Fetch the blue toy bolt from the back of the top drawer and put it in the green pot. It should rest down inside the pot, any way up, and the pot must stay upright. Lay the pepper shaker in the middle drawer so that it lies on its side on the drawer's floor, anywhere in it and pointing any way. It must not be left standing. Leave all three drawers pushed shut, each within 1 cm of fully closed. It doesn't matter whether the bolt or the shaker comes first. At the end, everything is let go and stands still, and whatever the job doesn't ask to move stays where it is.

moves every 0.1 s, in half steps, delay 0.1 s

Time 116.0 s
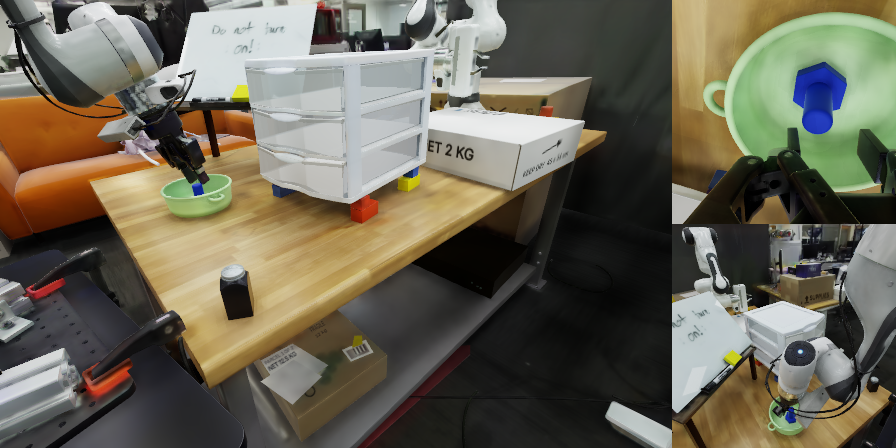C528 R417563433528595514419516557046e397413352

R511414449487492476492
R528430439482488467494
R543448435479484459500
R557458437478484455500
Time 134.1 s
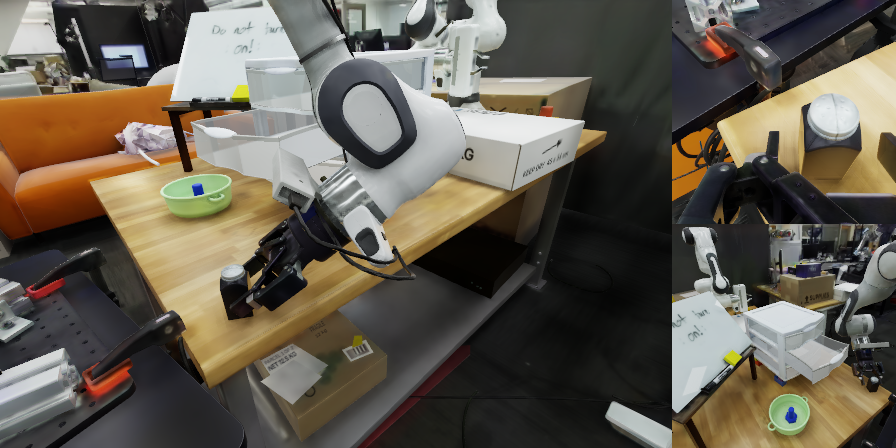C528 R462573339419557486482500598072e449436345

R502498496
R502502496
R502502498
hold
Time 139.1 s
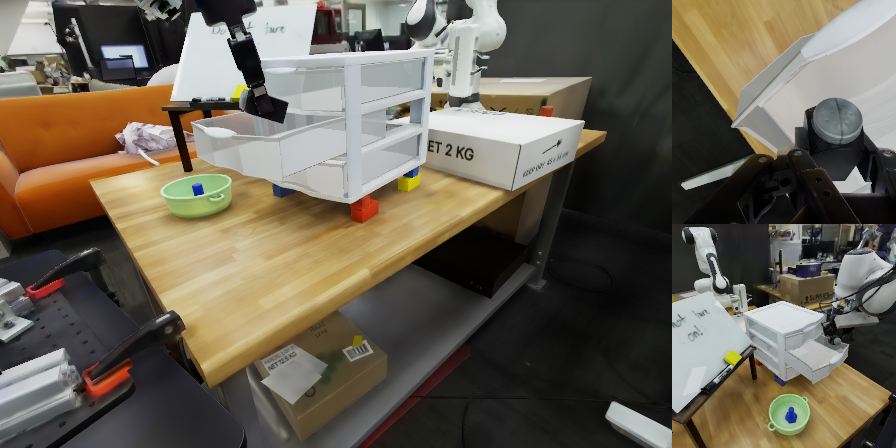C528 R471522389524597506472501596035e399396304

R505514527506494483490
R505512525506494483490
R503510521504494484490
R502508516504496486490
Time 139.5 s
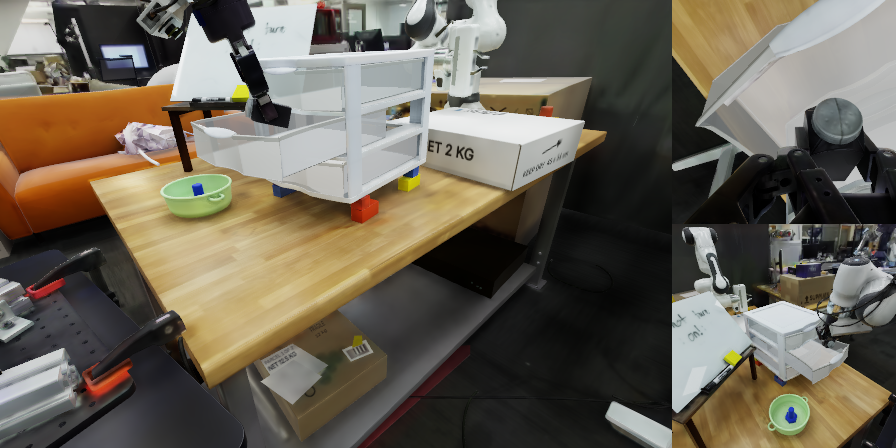C528 R472525394529595510469500595035e401397308

R504506515504496488490
R504504515504496488490
R506502515504496488490
R506500515504496488490
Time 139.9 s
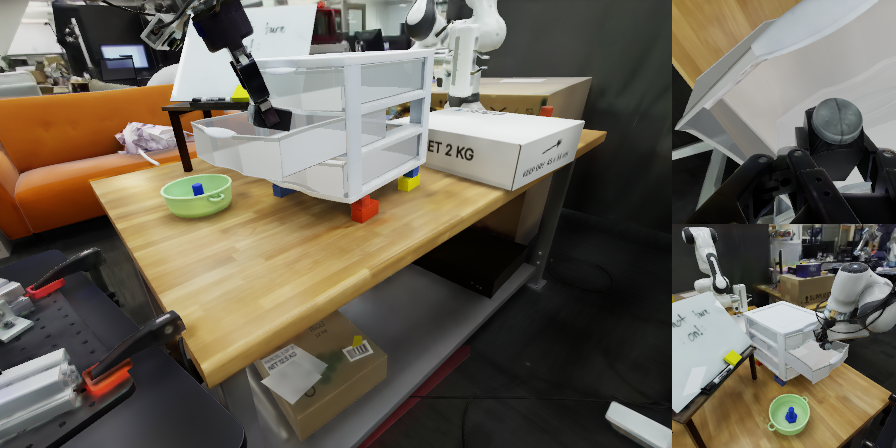C528 R471527397533594511468500595035e402397311

R506498513503498490490
R507496509503498492490
R507492505501498492490
R508490503501498494490
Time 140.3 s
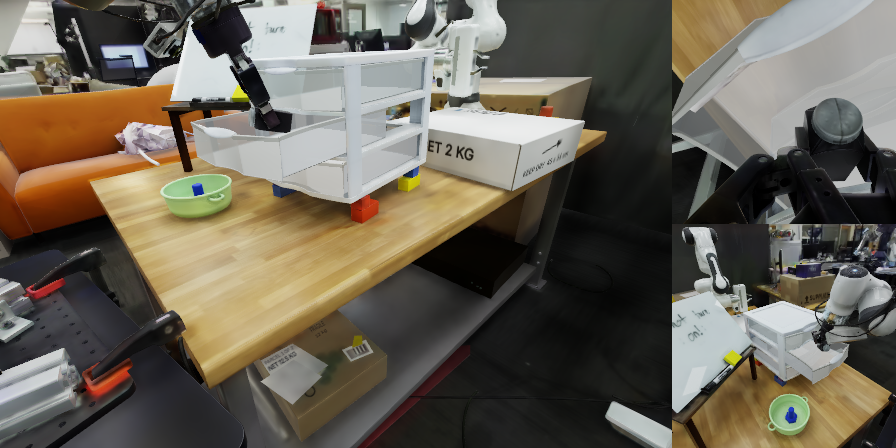C528 R471528398535593512467500594035e402397313

R508490501501500494490
R508490501
R506492499
R502494498
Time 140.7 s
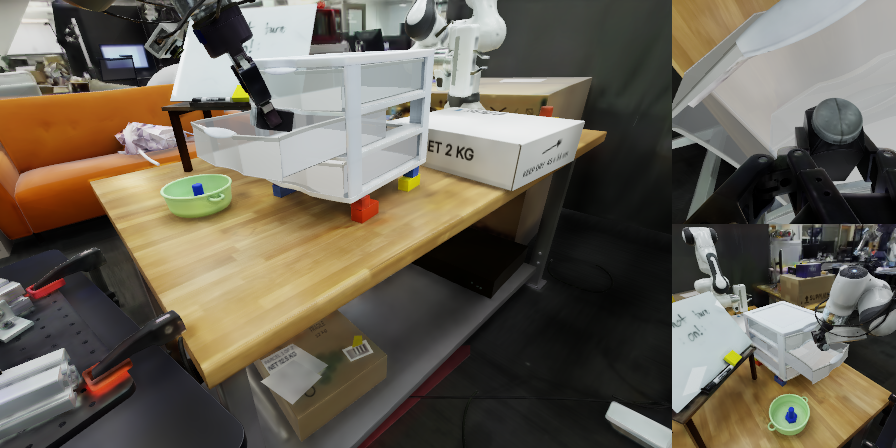C528 R472528398536592513467500594035e402397313

R500494498
R498496500
R498496500
R498496498
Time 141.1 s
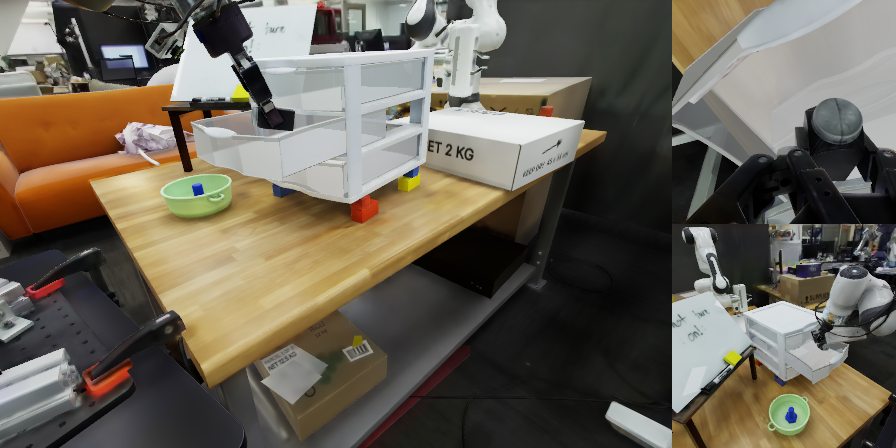C528 R472527398537592513467500594035e402397313

R498496498
R498496498
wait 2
R499502496
R499502496
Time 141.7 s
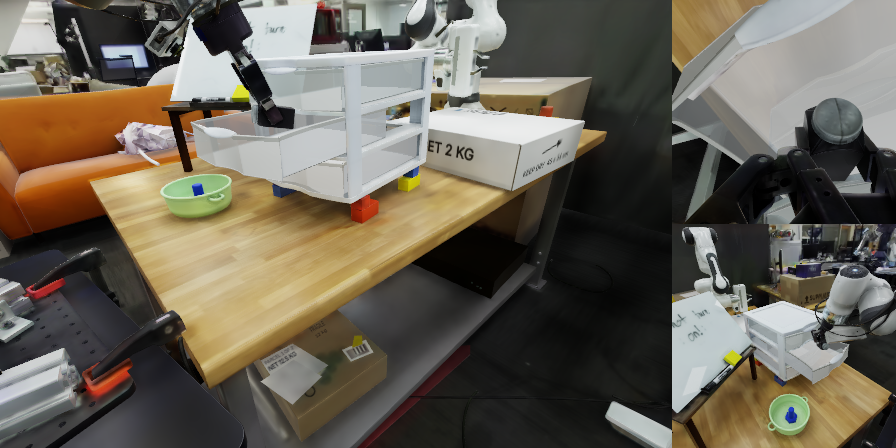C528 R473527399537592513467500594035e402397313

R499502496
R499526496
R499548496
R498564498
R500572502
R501562506
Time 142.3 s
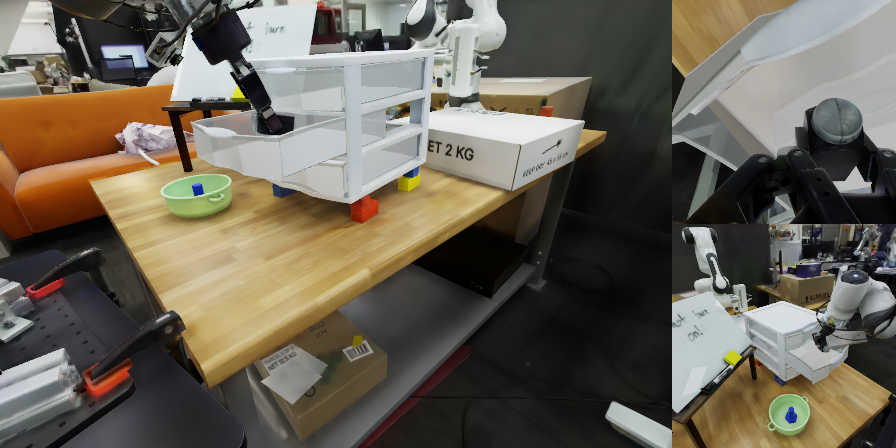C528 R472532397538592513467501594035e404398315

R503548508
R509530511
R512518514
R512510514502500500526
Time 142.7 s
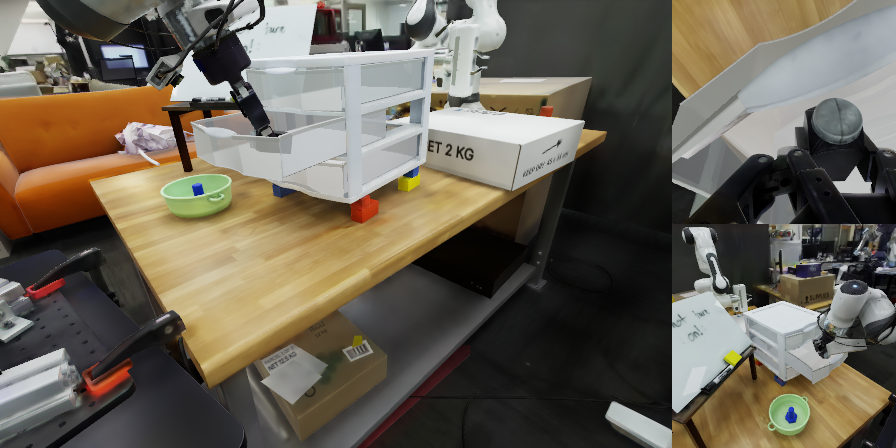C528 R471537396537592512467501594035e406399319

R512506514502500500526
R505472509502500500526
R499436506500500500519
R474418485493502505460
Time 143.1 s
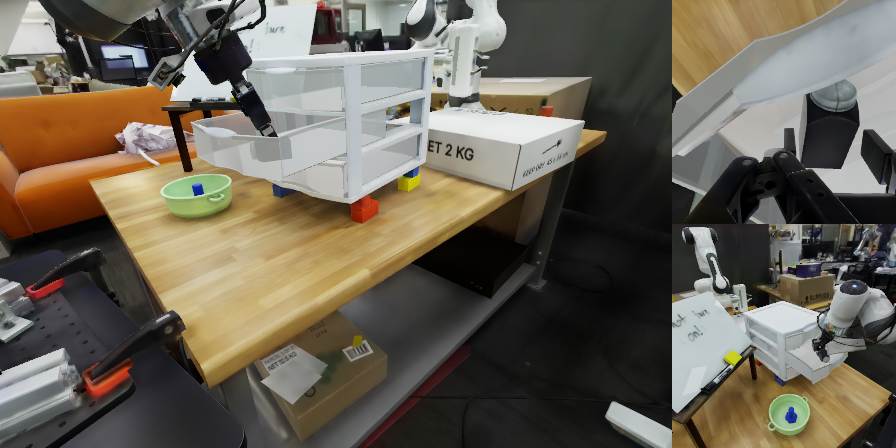C528 R472535398537592513467500594060e405398317

R447408459485504510460
R417430437478504513460
R399454424476504517460
R397476422477504519460
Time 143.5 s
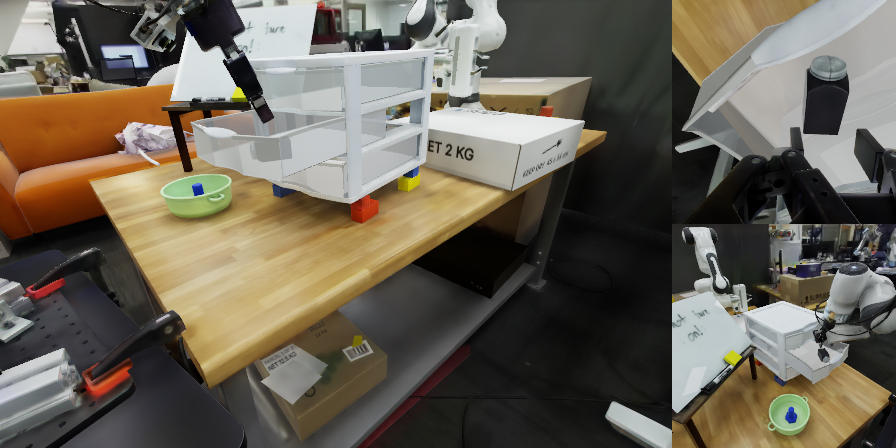C528 R467524393535594505471505595032e398396308

R399502424477504519468
R401518427477504519478
R404528431478502517487
R409544440477502519500
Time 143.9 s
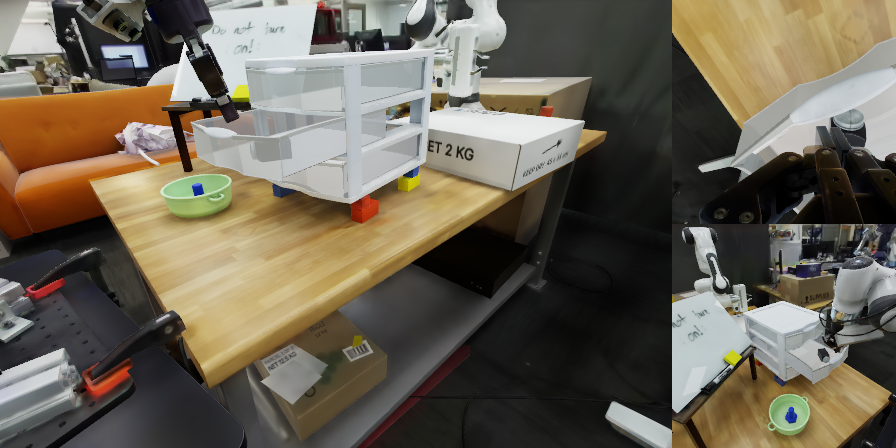C528 R455525383529596495473514595000e393396300

R416558445475502519500
R433552459480502518500
R469538494493500505500
R501522526507496495500
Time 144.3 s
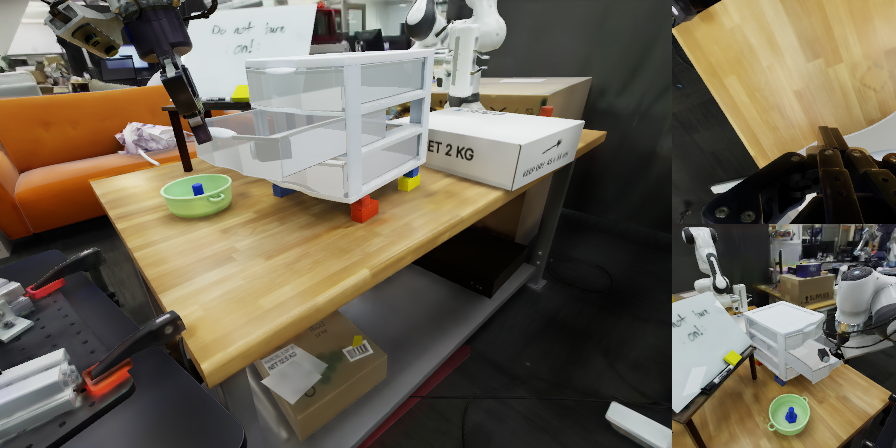C528 R447531377524596487473520594000e393396300

R524514549518494486500
R539512559523492479500
R550514565525492479500
R555514572525490481500
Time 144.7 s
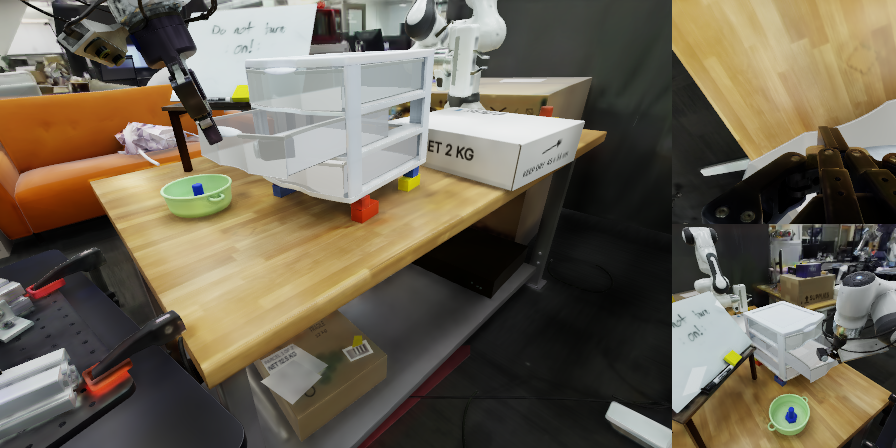C528 R453532385534594498471513595000e394396304

R546514562518492486500
R552512569518494486500
R556510580518494482500
R551510573518494486500
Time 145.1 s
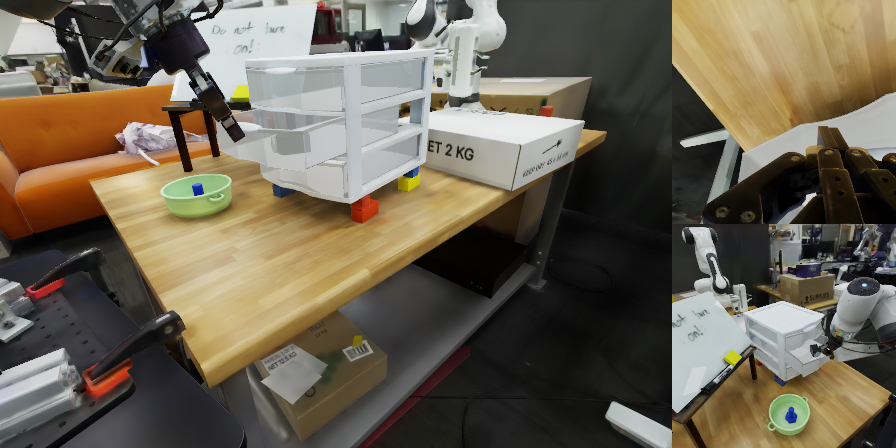C528 R460532392543590509467506594000e398397310

R556510580518494486500
R560512584520494484500
R554510578518494486500
R551512575513496492500
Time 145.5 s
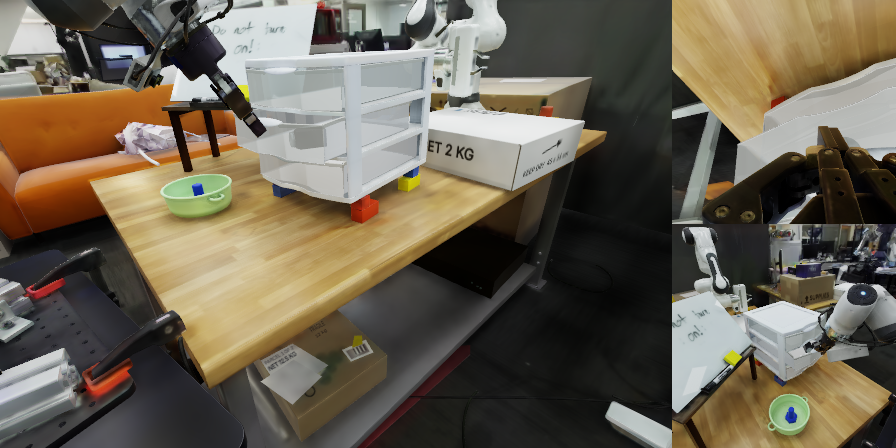C528 R467532401550584519464500593000e403398317

R547510573506498499500
R540510564
R532508552
R519508539
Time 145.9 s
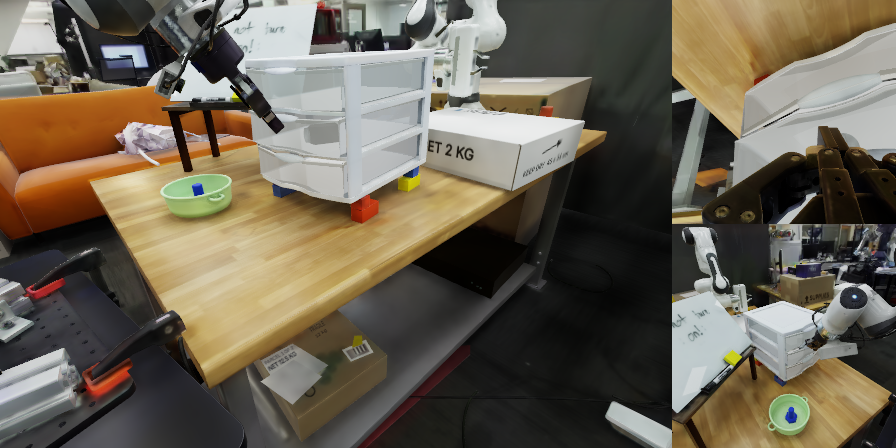C528 R473533408552583521464499593000e407400322

R511508528
R488504500499500504540
R467500476500500502540
R451484457500500502540
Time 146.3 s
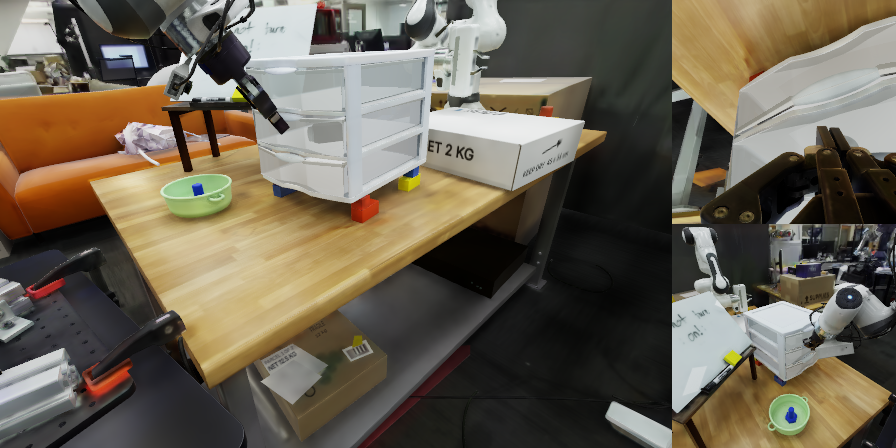C528 R474534409552583521464499593012e408400323

R443470444502500502540
R445462444502500500540
R440440436502500500540
R433426429500500500540
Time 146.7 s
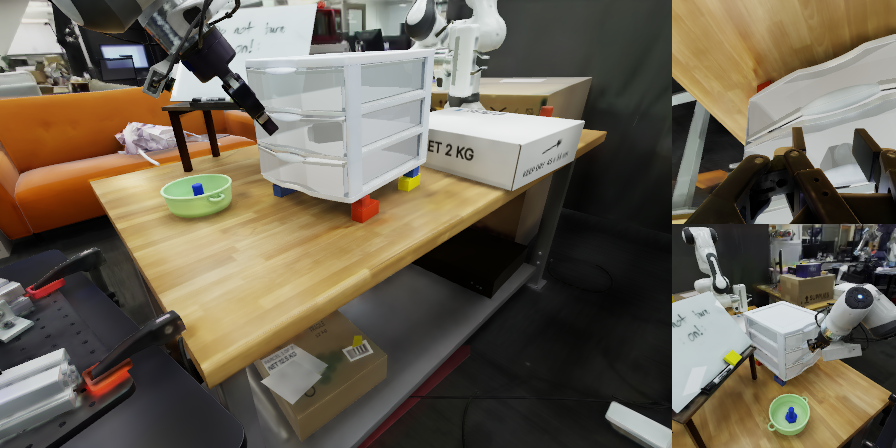C528 R468530403551583522464498593048e403398316

R445438440500500502536
R459456456498500500527
R474478468498500500517
R482494480496500499509
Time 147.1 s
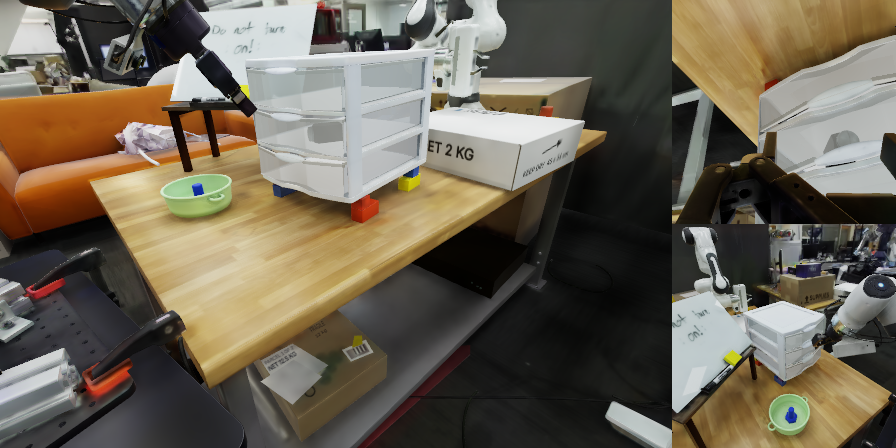C528 R462522397551583524464496593084e395396306

R488500486
R491502491494500501500
R493500493
R495498495
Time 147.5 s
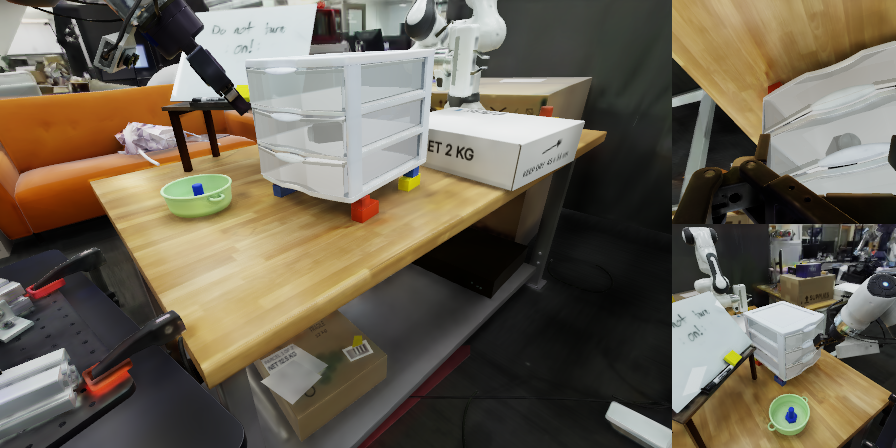C528 R461523396551583522464497593084e393396304

R498498498
hold
hold
hold
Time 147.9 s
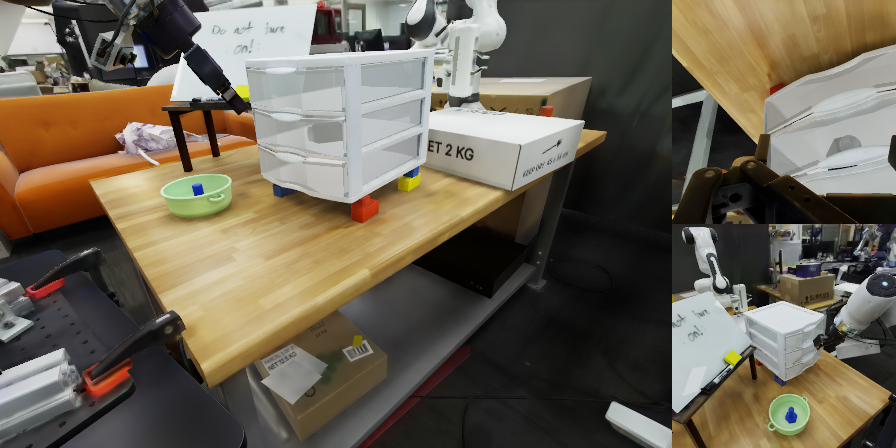C528 R461523396551583522463498593084e393396303

hold
hold
hold
hold
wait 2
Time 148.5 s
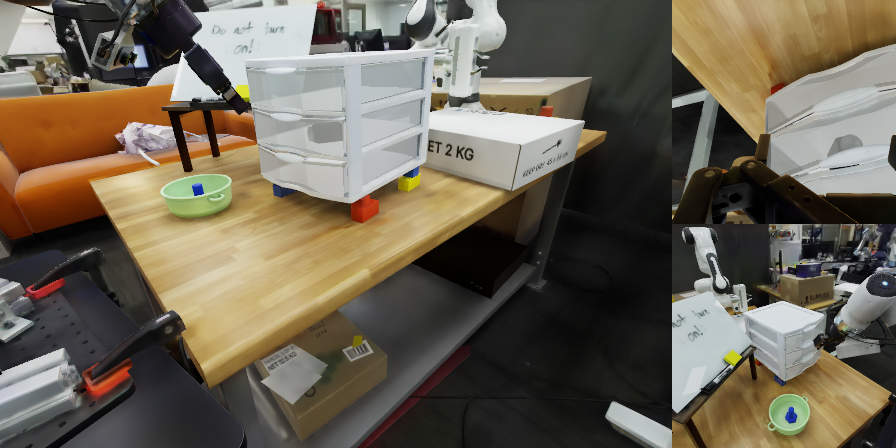C528 R461523395551583521464498593084e393396303

hold
hold
hold
hold
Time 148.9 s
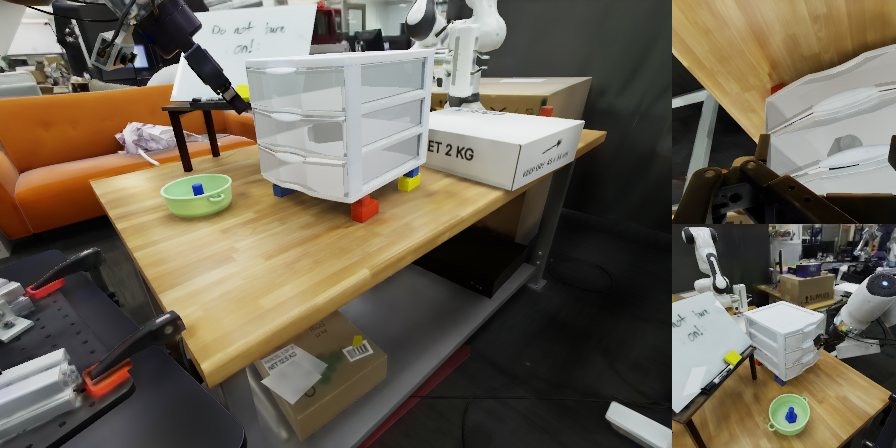C528 R461523395551583521464498593084e393396303

hold
hold
hold
hold
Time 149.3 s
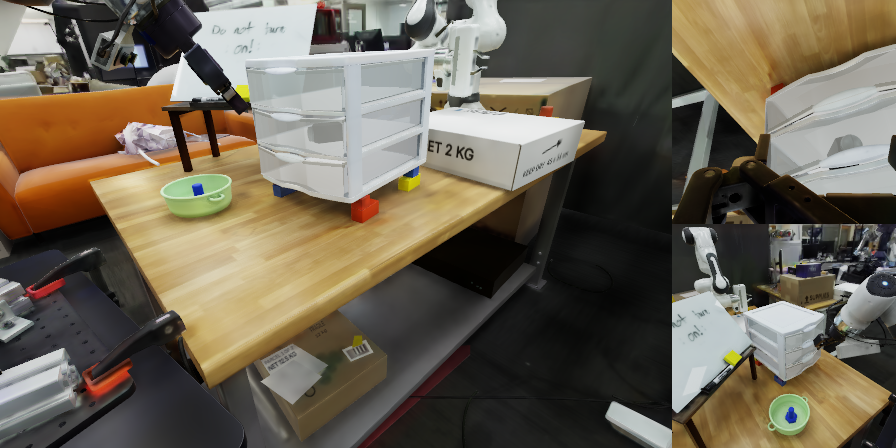C528 R461523395551583521464498593084e393396303

hold
hold
hold
hold
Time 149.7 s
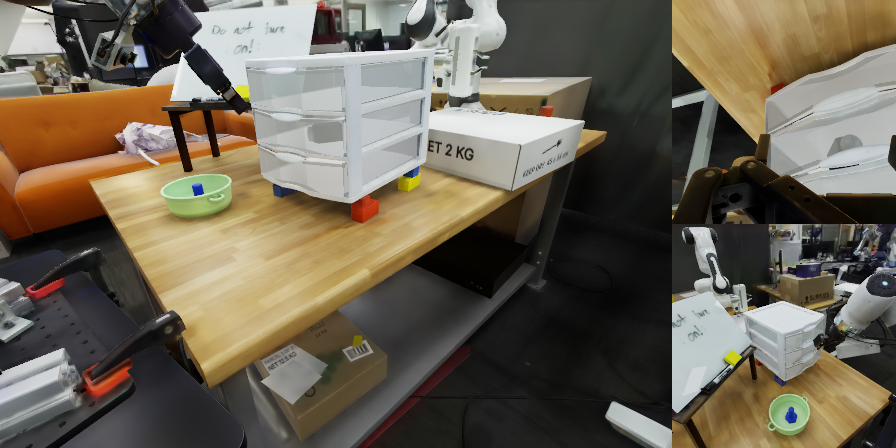C528 R461523395551583521464498593084e393396303

done
